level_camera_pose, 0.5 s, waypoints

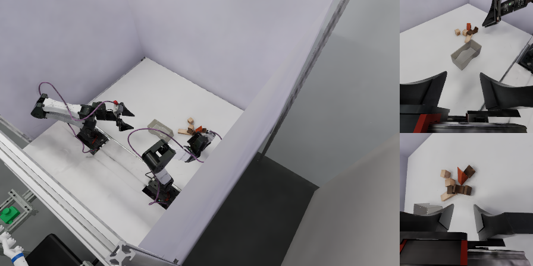R -21 1236 701, 14 52 84, 74 51 -44, 54. L -412 1144 788, 96 26 10, 11 -1 -99, 90. Camera 1301, 0 85 52, 100 0 0
R495809425514552584574551456054 L397786447596526510511499401090

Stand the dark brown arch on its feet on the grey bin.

R494807429515581557513556418054 L397786447596526510511499401091
